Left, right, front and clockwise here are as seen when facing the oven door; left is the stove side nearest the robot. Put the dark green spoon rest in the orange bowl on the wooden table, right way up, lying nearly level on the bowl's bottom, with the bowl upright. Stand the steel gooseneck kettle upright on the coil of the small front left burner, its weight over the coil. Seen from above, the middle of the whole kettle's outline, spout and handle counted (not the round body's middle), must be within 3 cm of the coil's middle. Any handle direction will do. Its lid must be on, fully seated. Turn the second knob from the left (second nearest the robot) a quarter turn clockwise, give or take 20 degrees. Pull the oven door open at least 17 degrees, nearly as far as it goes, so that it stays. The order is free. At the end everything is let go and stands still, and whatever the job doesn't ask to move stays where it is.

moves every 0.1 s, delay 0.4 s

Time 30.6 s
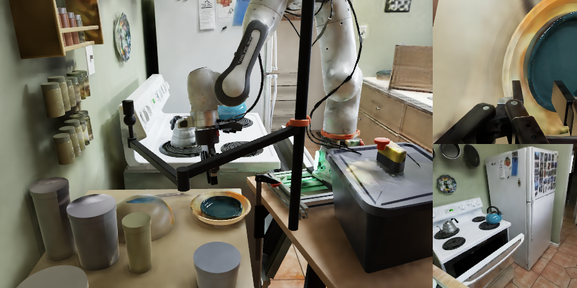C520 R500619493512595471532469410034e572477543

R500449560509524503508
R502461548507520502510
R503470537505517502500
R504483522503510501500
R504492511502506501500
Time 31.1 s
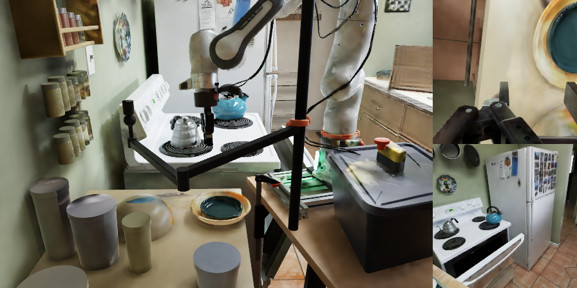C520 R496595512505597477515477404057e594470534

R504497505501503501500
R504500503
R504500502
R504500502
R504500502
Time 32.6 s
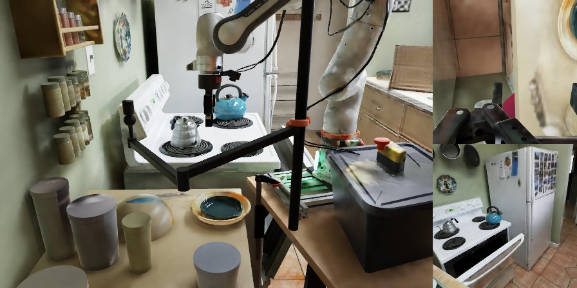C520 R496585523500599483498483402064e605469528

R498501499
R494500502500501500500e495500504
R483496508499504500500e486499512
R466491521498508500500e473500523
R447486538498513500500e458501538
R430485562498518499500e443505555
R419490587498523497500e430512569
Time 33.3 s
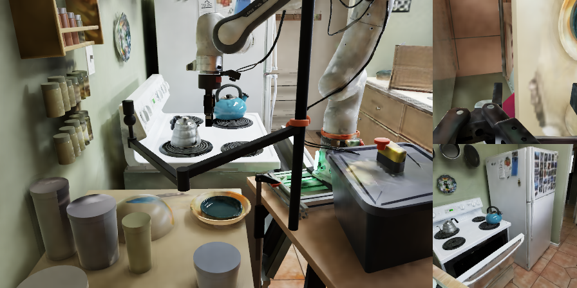C520 R496585524500599483498483402064e604469529

R416501610499528495500e422521580
R439510583499521494500e436521563
R445520596500524493500e437529567
R452526613502528492500e441538570
R458532639505532491500e443547574
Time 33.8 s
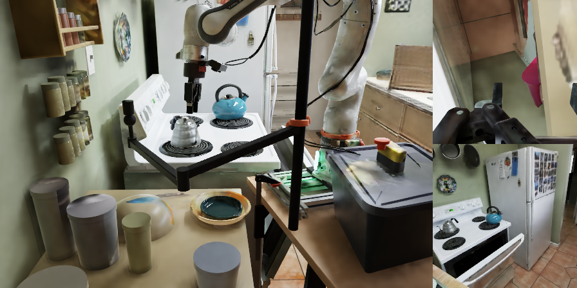C520 R477578543493598483481482404064e594470539

R471527608503525493500e456540558
R481537613504525492500e458546557
R491543611506525491500e463549553
R499544613508526490500e466551550
R504542602508523490500e471548543
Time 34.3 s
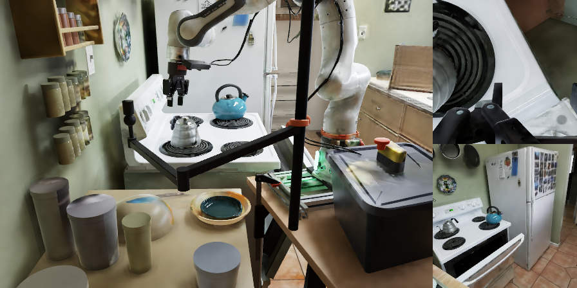C520 R459583584492599488450486414064e574479560

R505534574506517492500e477540532
R501523542504511494500e483528519
R498512518503506495500
R499505506502504495500
R500503503503503495500
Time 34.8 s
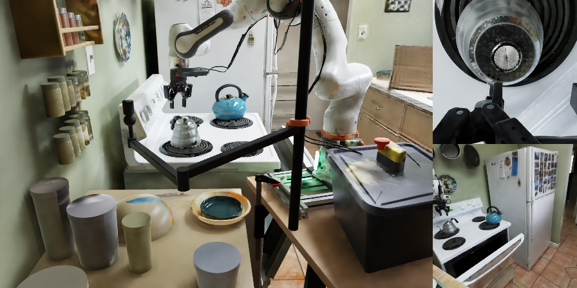C520 R457596624495600497427494431064e564492578

R501504502503502495500
R502506501502502495500
R502506501502501496500
R501506502501501497500
R501504503
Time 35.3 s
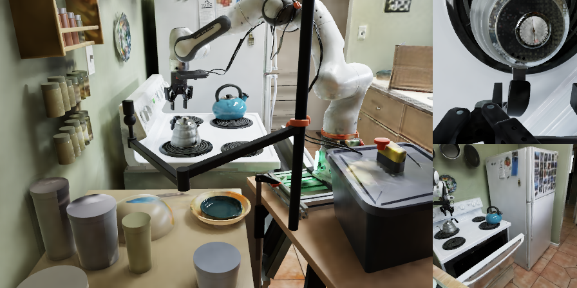C520 R456599631496600498423496436064e562497582

R501501503
R500500502
hold
hold
hold
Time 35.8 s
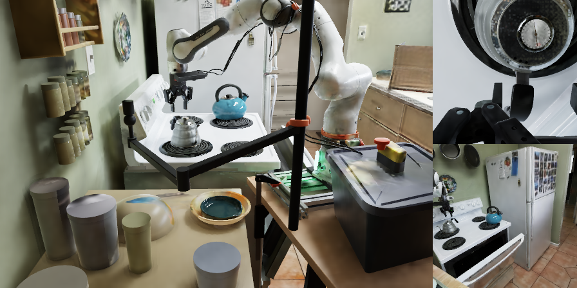C520 R457601631500600499422500437064e560498582

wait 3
R500509503500502500500
R499518506500505500500
R498531509500507500500
R495541511500508501500
R492543510501507502500
R491541508501504502500
R491535506501503503500
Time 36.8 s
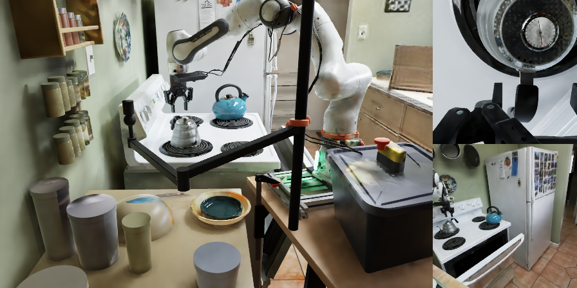C520 R457603632501600499421501439064e559500582

R491530505502502503500
R491519505502501503500
R492510504502501503500
R493503503501501503500
R493501503501501503500
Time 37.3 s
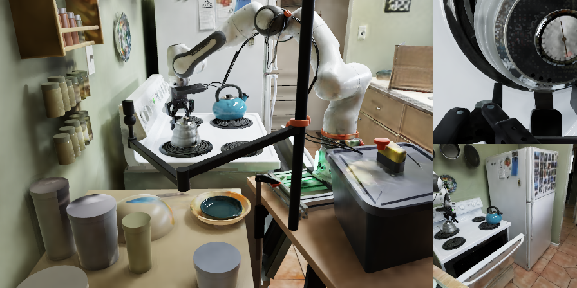C520 R458618634503600498417501444064e556506585

R494500503501501503460
R494501503501501503460
R495501502501500502460
R497502501501500501460
R499502500500500501460
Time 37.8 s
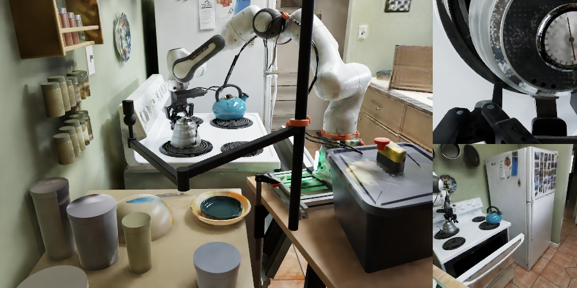C520 R457621634502600499417501444062e555508586

R500502500500500500468
R501501499500500500475
R501501499500500500475
R501501499500500500475
hold
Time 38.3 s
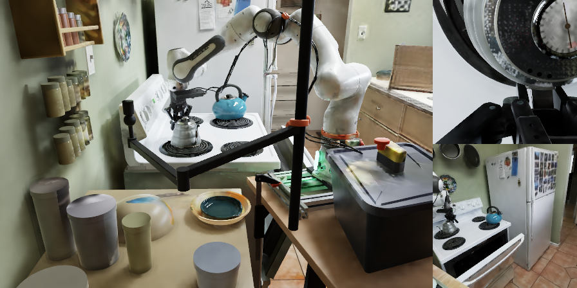C520 R455621635500600500417500444025e555508586

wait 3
R501495499
R501488499
R501478499
R501468499
R501462499
R501458499
R503463497
R504471496
R505477495
R505481494497500498490
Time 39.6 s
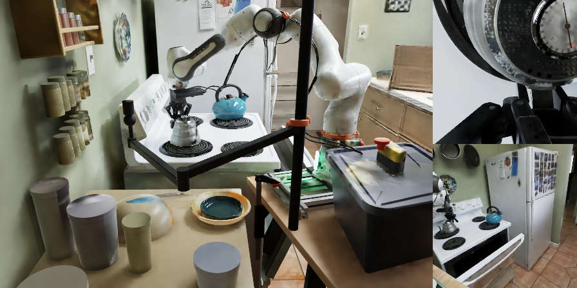C520 R455618636499600501417500444025e555507586

R505481494497500498490
R505481494497500498490
R503482495
R502486497
R501492498
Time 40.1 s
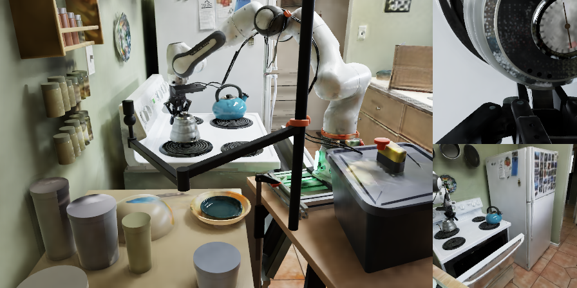C520 R455614636499600502417500444025e556505585

hold
R500503500
R500505501
R499505501
R499505500
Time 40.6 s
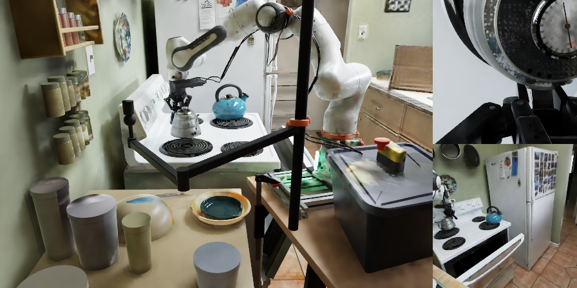C520 R456609635501600500417501445025e557503584

R499504500
R498503500
R498501501
R497500501
R497499501
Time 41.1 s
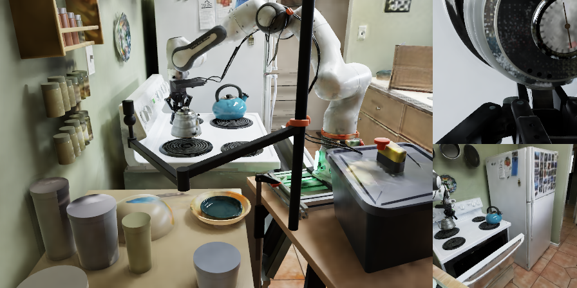C520 R456609635501600499417500444025e557503584

R497499501
R506500500
R514500498
R529501494500501500490
R543500490
R547498488501500498490
R553495485
R556494483501500498490
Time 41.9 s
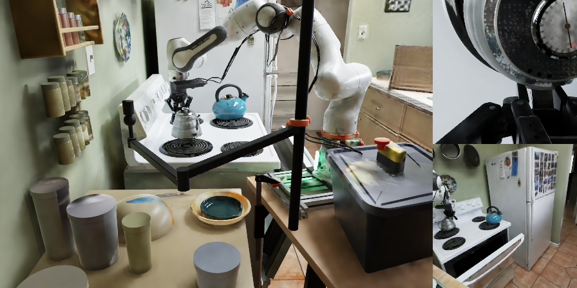C520 R457610635501600499417500444025e558503584

R557495482
R560495482500501498490
R561496482
R560495482
R560495482501501498490
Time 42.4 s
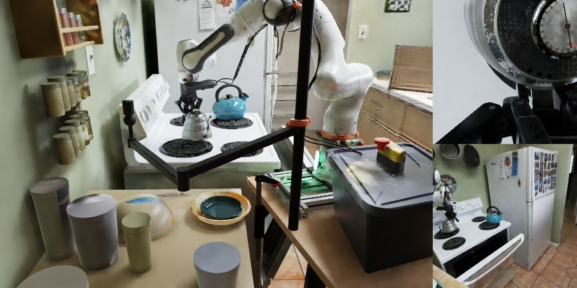C520 R470612633503600498417501445025e564496583

R560495482
R559495482
R559495482502500499490
R560495483502500498490
R558495483
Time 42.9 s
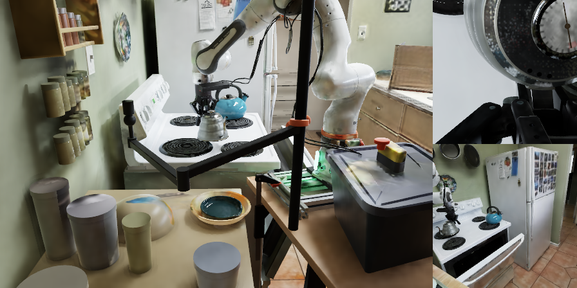C520 R488613629505600496416502446025e573487578

R556501484501501499490
R555507485
R543507489
R533512492502501499490
R523516495
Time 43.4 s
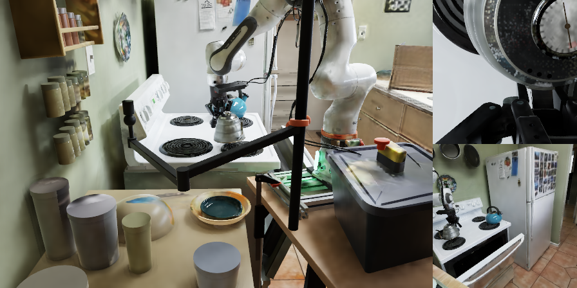C520 R506613625508600495416504446025e580480572

R515517497
R512518500
R509513502
R508509503503500500490
R507504504503500499490
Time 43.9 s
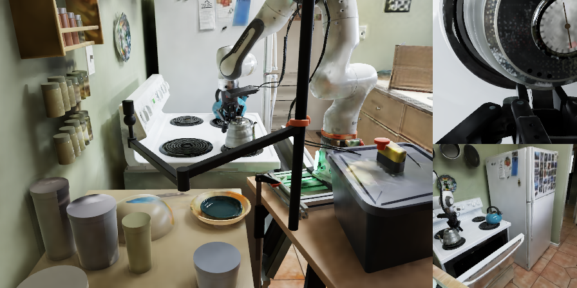C520 R517618622509599494416504446025e584477569

R507503504503500499490
R507503504503500499527
R507503504503500499527
R507503502503500499527
R505503500502501499519
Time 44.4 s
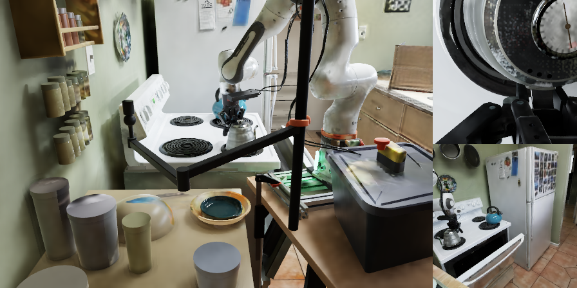C520 R518621621508599494416504446025e583478570

R503502498501501500510
R500500497
R500499498
R500498498
R501498499
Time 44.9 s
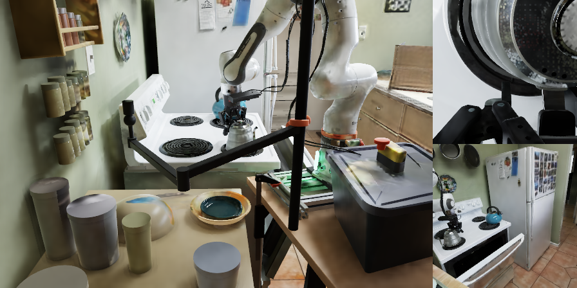C520 R520622623509600496416506446051e583478571

R501498499
hold
hold
hold
R499492500
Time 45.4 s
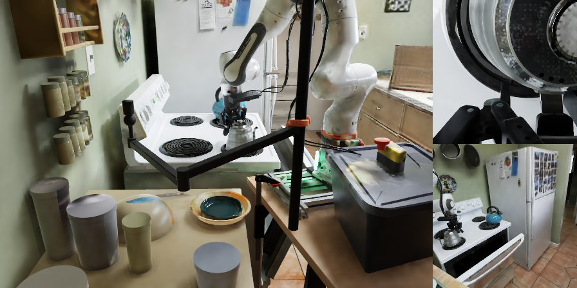C520 R520623622509600497416506447052e583478570

R499485500
R497471500
R497460499
R496449497
R494442495
R492439491497498499492
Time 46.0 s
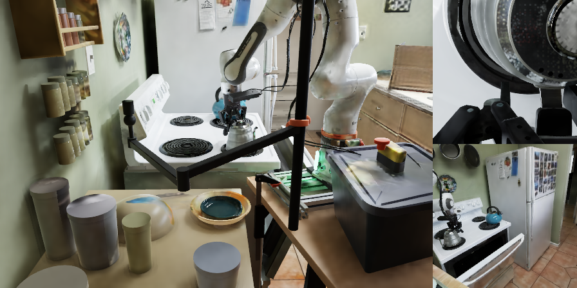C520 R520621623508600498415506447052e584477568

R490439488497498499493
R491450487497498499492
R492461488497498500500
R494478491497498500500
R495490494496498500500
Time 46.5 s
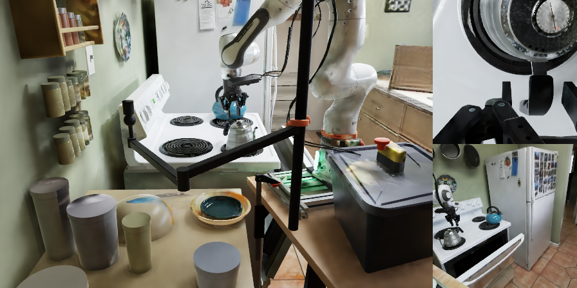C520 R519603623508600499415507448047e589473559

R496497496496498499500
R496500496495497499500
R496500496496497499500
R495500497496498499500
R495499498497498500500
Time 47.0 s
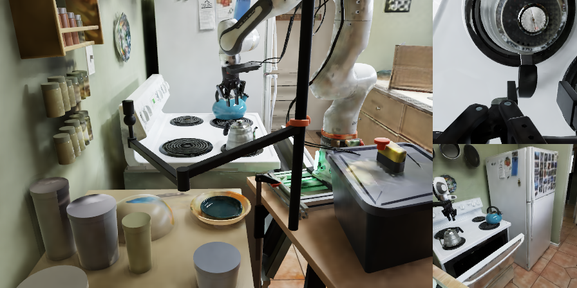C520 R518591621508600500415507449042e593470551

R495500500
R497501502
R499502503
R500501502
hold
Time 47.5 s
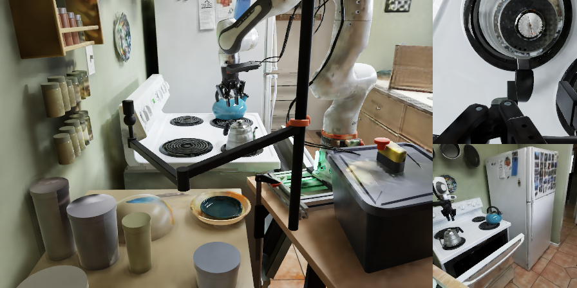C520 R517591619509600498416507447042e593470551

hold
hold
hold
hold
hold
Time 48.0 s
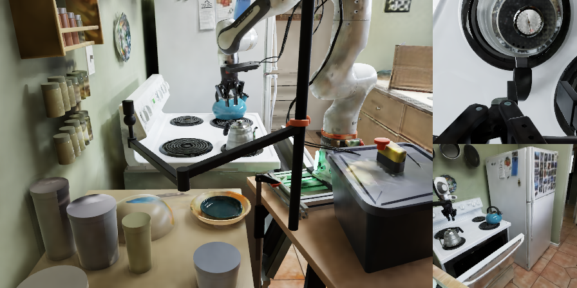C520 R517591620509600497416506446042e592471553

R500499499500501500500e500500499
R497500497499502501500e500500500
R493501493497504503500e499500501
R488502489495506505500e499501502
R482503485493508506500e498501503
R476504481492509508500e496501504
R469505478491511510500e495502506
R464505476489512511500e494503508
R459505476488515513500e493503509
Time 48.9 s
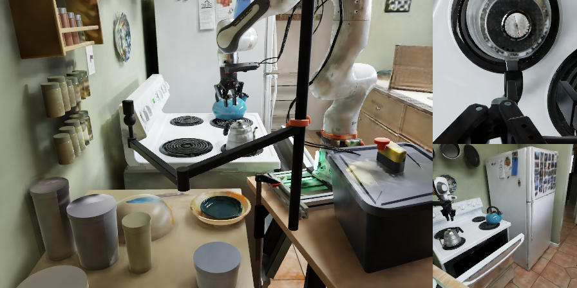C520 R514591617505600493414501450042e592471553

R455505478487517514500e492504511
R452504479486519514500e491504512
R450502481486520514500e490505513
R448501482485522514500e489505513
R448499484484524514500e489505513
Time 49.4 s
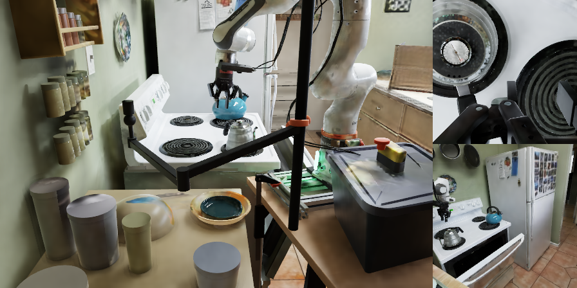C520 R504591607490597477408483465042e591471553

R449498487483526513500e489506513
R450497490482527512500e489506513
R452497494481528511500e488506513
R454497498480529510500e488507513
R456498502479530509500e488507513
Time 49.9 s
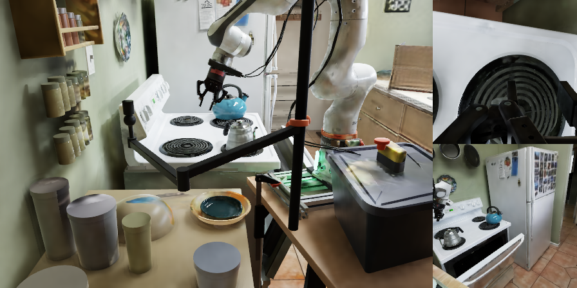C520 R486588597465585461408460496042e589472556

R460499505479530508500e487507513
R463501508479531506500e487507512
R467504510479530505500e488507512
R471506511478530503500e488507511
R475509512478529502500e487507511
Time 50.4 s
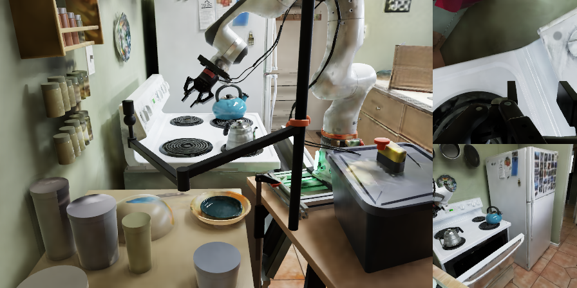C520 R468583592437565456422449537042e586474559

R479512513478528501500e488507510
R483514513478527500500e488507510
R486517513478526499500e488507509
R490519513479524497500e488507508
R492522511480522496500e489507508
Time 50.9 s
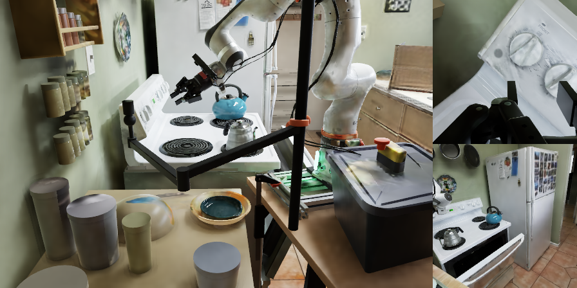C520 R455578593417544466448458574042e583475562

R495523510481521496500e489507507
R497523508482519496500e490506507
R499524507484517495500e491506506
R501525505486514495500e491505505
R503524503487512494500e492505504
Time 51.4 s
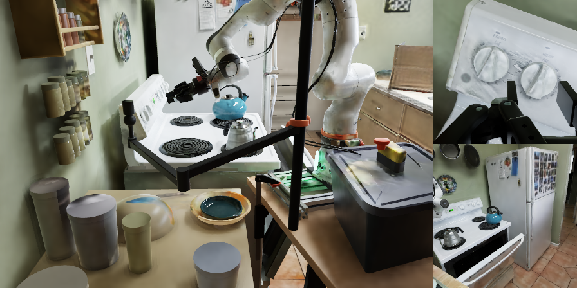C520 R448578597407533482474478594042e580477564

R504523502489509494500e493504504
R505522501492507493500e494504503
R505521500494504493500e495503502
R506520498495503493500
R506520498496502493500
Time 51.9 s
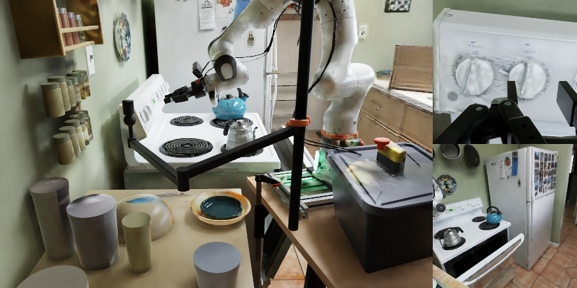C520 R446580600404528494492493599042e578478565

R506520498497502493500
R506520498497502493500
R505517498497501495500
R504511500498501497500
R503506502
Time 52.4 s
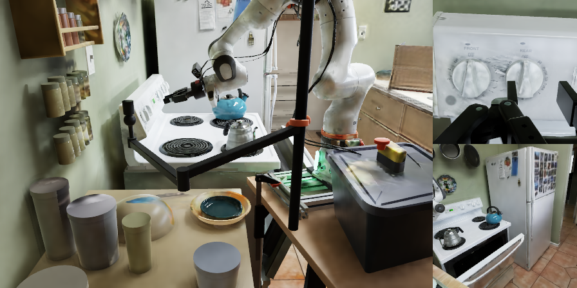C520 R446581600404529496495497600042e578478566

R502502502
hold
hold
hold
hold
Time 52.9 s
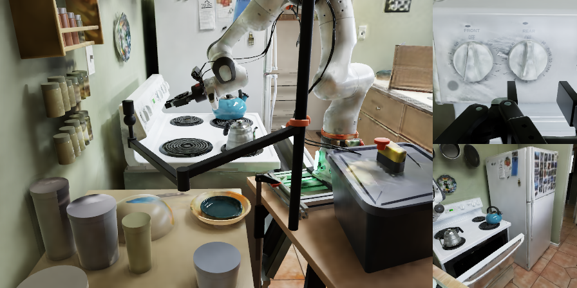C520 R447586600406534497497500600042e577479566

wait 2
R494501500
R487503500
R476507500
R466512501
R464515502
R465517503
R471516505
R475514505
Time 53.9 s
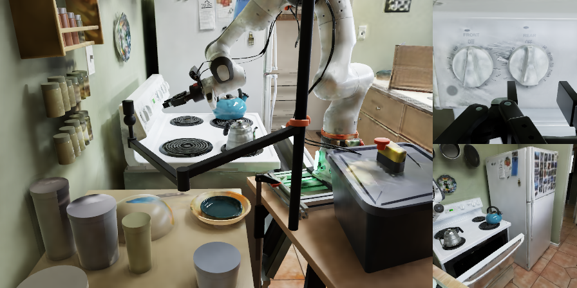C520 R444585599406534497496500600042e575480567

R479512506
R481510505
R487508504
R491506504
R495504504
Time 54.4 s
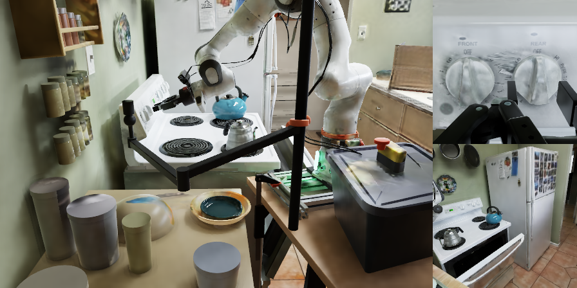C520 R434589598406534496496502600042e568486571

R497503504
R498502503502500500460
R499502502502500500460
R499502502502500500461
R499502501501500500471
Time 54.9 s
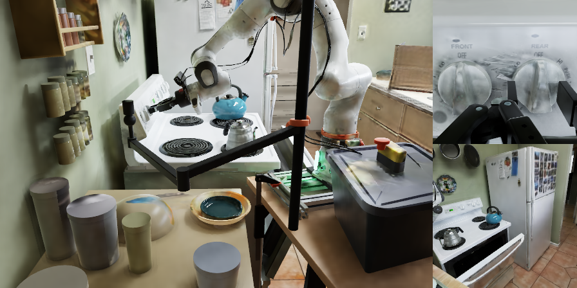C520 R430591599406534496496502600042e566489573

R499501499501500500480
R499501498500500500483
R499501498500500500483
R499501498500500500483
R499501498
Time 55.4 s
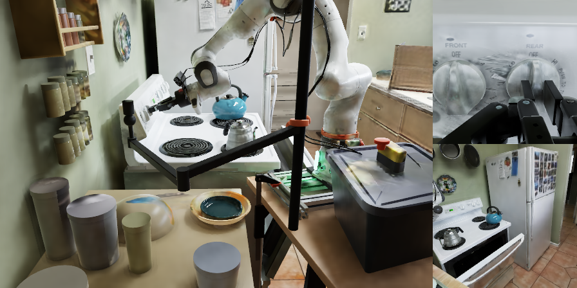C520 R430591600406534497497500600017e565489573

R499501498
R499501498
R499501498
R499501498487504500490
R499501498476509500490
R499501498456515500490
R499501498442520500490
R499501498432523500490
R499501498428525500490
R499501498428525500490
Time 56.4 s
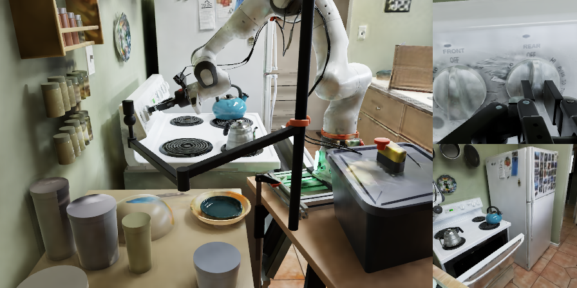C520 R430591600406534497502512599017e566489574

R499501498428525501490
R499501497438521501490
R499501497448518501490
R499501497466511501490
R499501497480506501490
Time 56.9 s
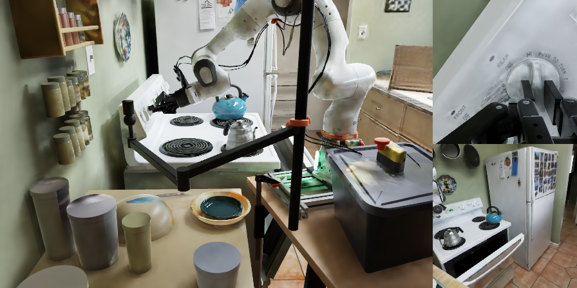C520 R430591600406535498528579555017e568491579

R499501497490503501490
R499500497494501500490
R499500497496500500523
R499500497496500500523
R499500497497500500523
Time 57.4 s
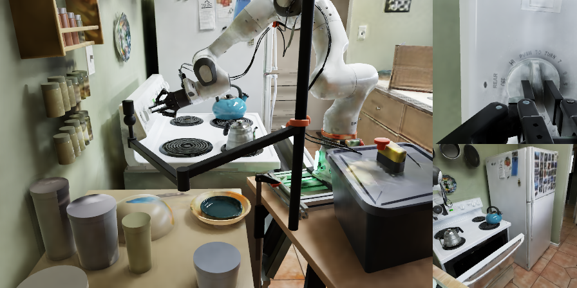C520 R430591600406534498534594506017e570493585

R499499499498500501515
R500497502499500501506
R501496503
R501496502
R501497500
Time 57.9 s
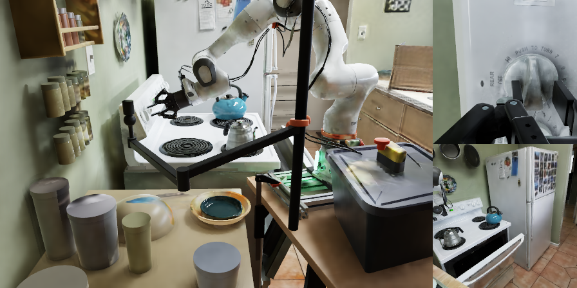C520 R430592599406535497535594502037e570494585

R501499498
R501499498
R501499498
R501499498
R508497499
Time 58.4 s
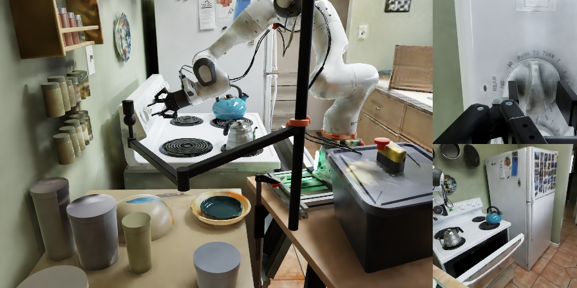C520 R430591600406534497534594500040e570494587

R515495499
R527490499501500500505
R536487499501500500505
R532487498
R532486497501500501518
